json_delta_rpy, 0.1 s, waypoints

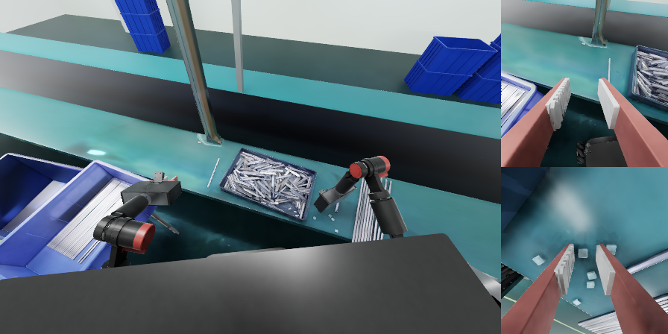R 366 -358 21, 0 1 -100, 39 -92 -1, 24. L 469 263 191, 78 -8 -61, -10 -99 1, 30. Base. Head -6 54. Camera 106 -7 743, 58 -5 -81, -9 -100 0

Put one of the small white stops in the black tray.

{"right": {"position": {"x": -0.7, "y": 0.0, "z": -1.3}, "rotation": {"roll": 0.0, "pitch": 0.1, "yaw": -1.1}}, "left": {"position": {"x": 0.6, "y": -0.1, "z": -0.1}, "rotation": {"roll": -0.2, "pitch": -0.5, "yaw": 0.0}, "grip": 0.42}, "head": {"pan": 0.0, "tilt": -0.1}}
